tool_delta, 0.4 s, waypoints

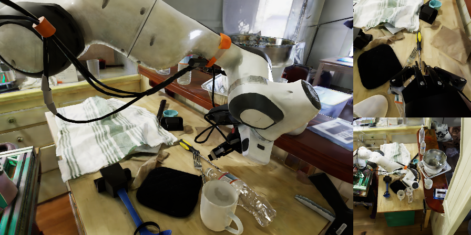R 138 411 539, -40 80 45, 76 2 64, 19. Camera 467, 2 46 89, 100 -4 0

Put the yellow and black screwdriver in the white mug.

R496508548499499497501
